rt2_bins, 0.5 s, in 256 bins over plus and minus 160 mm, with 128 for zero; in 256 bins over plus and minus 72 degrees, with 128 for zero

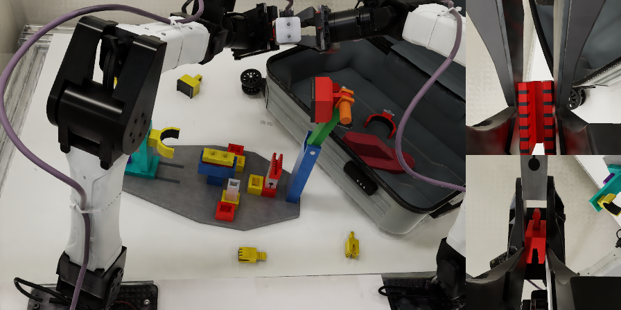R 424 -14 265, 24 87 -43, -70 -14 -70, 20. L 461 4 224, 46 -83 -32, -72 -14 -68, 21. Camera -252 190 710, 63 -15 -76, -8 -99 13

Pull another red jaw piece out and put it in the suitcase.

0 108 97 148 128 127 133 255 128 128 128 128 128 128 255
